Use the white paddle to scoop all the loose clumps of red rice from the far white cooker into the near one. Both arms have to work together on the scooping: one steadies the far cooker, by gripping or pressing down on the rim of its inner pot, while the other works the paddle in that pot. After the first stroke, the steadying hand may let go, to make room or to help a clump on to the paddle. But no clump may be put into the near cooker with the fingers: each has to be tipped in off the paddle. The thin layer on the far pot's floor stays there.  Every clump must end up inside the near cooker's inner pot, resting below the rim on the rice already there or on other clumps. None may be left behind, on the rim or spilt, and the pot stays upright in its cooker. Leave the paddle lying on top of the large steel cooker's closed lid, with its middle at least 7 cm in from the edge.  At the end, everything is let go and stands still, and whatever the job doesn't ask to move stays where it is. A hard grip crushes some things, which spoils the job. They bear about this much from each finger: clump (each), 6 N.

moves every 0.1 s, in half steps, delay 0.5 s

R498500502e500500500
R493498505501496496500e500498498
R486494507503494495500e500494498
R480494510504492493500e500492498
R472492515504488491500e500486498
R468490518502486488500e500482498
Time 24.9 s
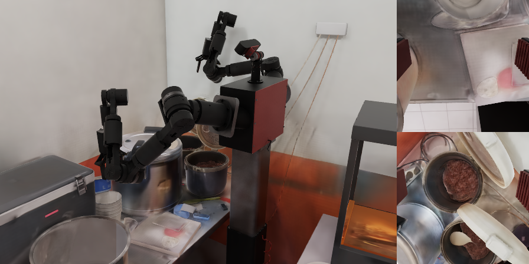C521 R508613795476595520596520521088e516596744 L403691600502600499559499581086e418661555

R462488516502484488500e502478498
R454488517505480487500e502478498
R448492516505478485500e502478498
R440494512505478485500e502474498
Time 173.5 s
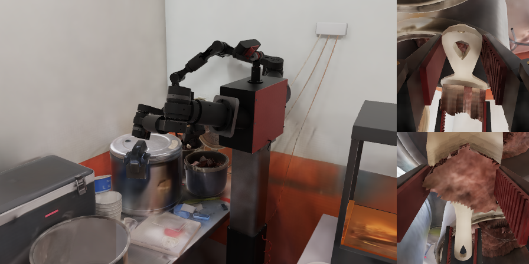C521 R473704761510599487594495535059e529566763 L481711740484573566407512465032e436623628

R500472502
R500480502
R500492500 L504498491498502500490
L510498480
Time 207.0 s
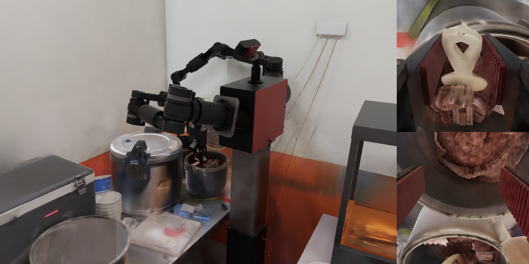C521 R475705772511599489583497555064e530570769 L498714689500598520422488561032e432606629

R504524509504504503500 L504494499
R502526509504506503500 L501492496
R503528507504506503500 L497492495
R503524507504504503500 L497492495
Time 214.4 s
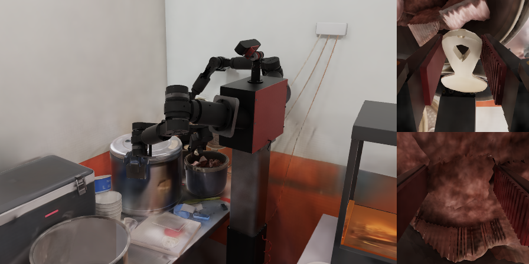C521 R479747776500600500591500542056e526589769 L493711713488575566404509472031e432640616

L499502504502496500490
R500502500 L499502504502496500490
L499502504502496498490
R500502500 L499502504
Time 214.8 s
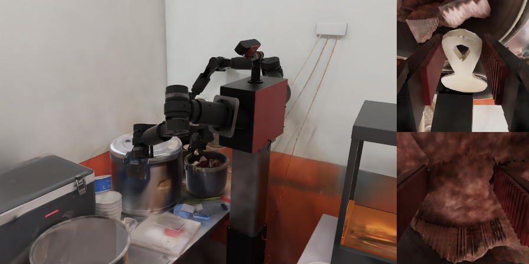C521 R479747776500600500591500542056e525589769 L493711714486574566405510469031e434642616

R500504500 L499502504502498500490
hold
hold
hold
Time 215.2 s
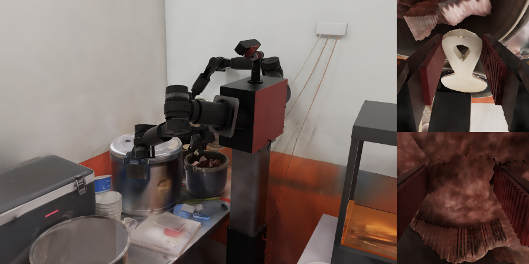C521 R479748776500600500591500542056e525590769 L493712715484573567406510467031e435643616

hold
R500500500500500500487
R500500500500500500487
R500500500500500500491
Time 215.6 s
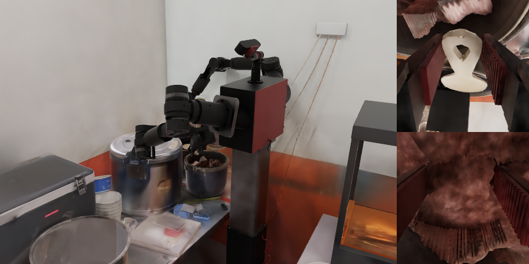C521 R479748776500600500591500542056e525590769 L492712716484572568407511466031e436643616

hold
hold
hold
hold
R500500500500500500513
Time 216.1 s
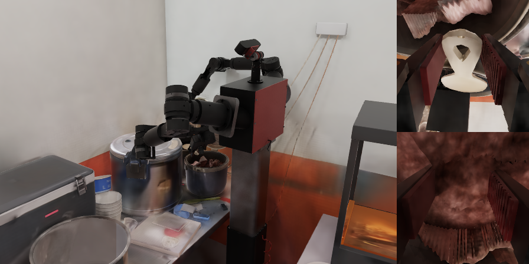C521 R479748776500600500591500542041e525590769 L492712716484572568407511466031e436643616

R500500500500500500513
R500500500500500500510
hold
hold
hold
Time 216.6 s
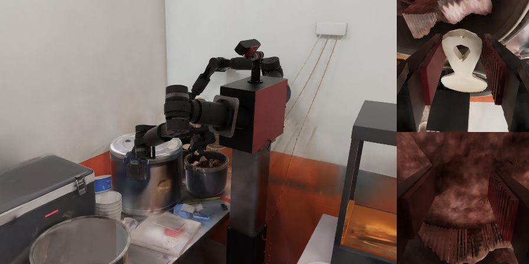C521 R479748776500600500591500542043e525590769 L492712716484572568407511466031e436643616

R500500500500500500489
R500500500500500500489
R500500500500500500491
hold
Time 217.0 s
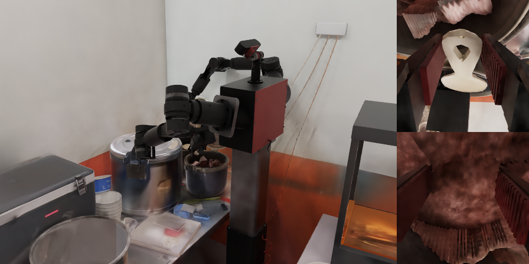C521 R479748776500600500591500542052e525590769 L492712716484572568407511466031e436643616

hold
hold
R500488500
R498476500
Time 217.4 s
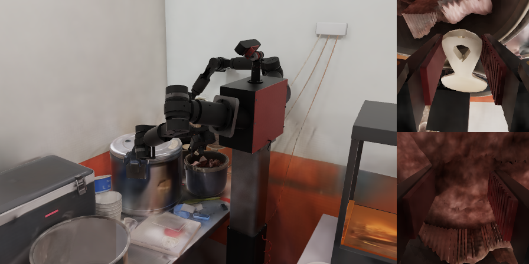C521 R479748776500600500591500542040e525590769 L492712716484572568407511466031e436643616

R498478502
R498490502
hold
hold
hold
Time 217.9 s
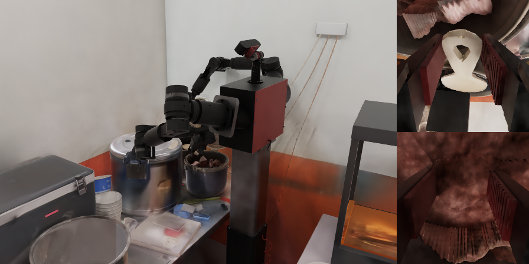C521 R479747775500600499591500542040e525589769 L492712716484572568407511466031e436643616

R500488500
R500476502
R497470504
R498470502
R498470502
R497476504
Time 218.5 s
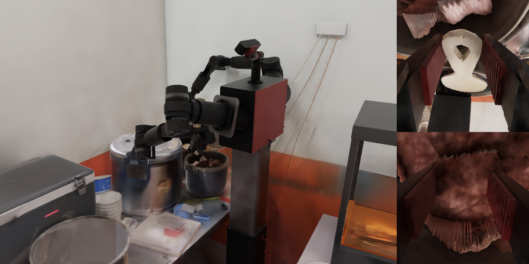C521 R478744775500600499591501542040e526587769 L492712716484572568407511466031e436643616

R497476504
R497474504500502500500
R497472504
R497470505
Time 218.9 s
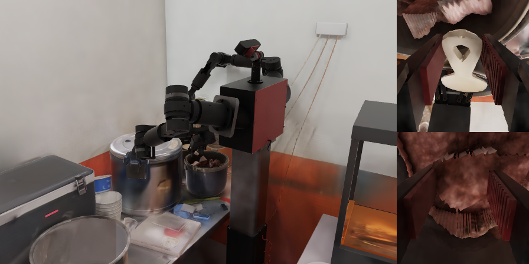C521 R478739775500600499591501542040e527582769 L492712716484572568407511466031e436643616

R495470505500502500500
R495470505
R498482502
R496480499
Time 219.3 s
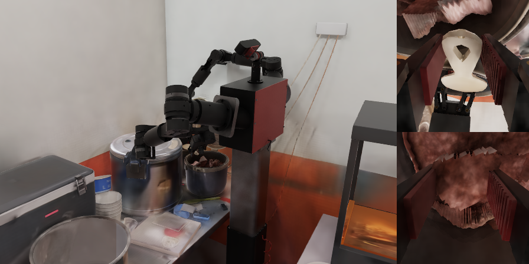C521 R477734776500600499591501541040e528578769 L492712716484572568407511466031e436643616

R496476497500502500500
R494472499
R492470498
R492470498500502500500
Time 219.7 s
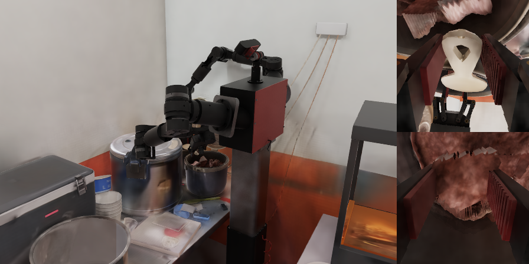C521 R477728776500600499592501540040e529574769 L492712716484572568407511466031e436643616

R495472497
R491474492500502500500
R490476488
R491476486
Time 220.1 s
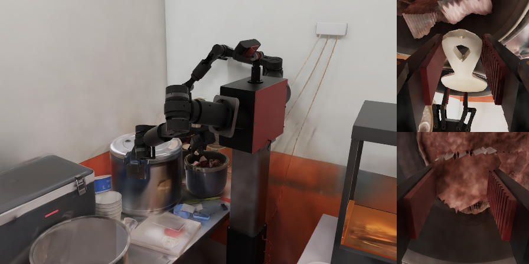C521 R476723776500600499592501539040e530571769 L492712716484572568407511466031e436643616

R491476484500502502500
R491476484
R491476486
R492484490
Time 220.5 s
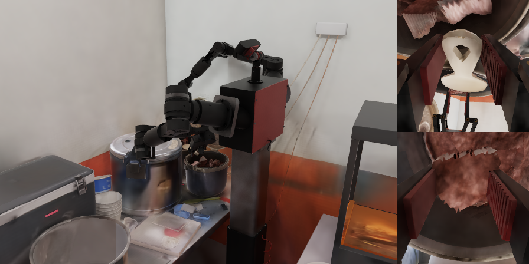C521 R475717775500600499593501538040e531568768 L492712716484572568407511466031e436643616

R494486489
R493480486500502500500
R489476483
R489476483
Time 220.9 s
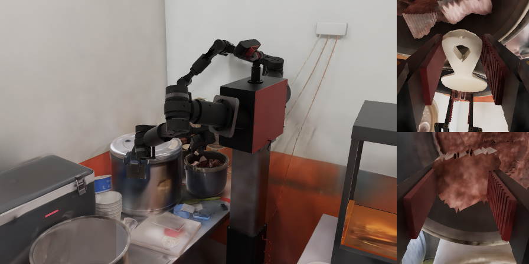C521 R473713772499600498593501537040e531564766 L492712716484572568407511466031e436643616

R491478484
R491478484502502500500
R492484488
R495492495 L496500511
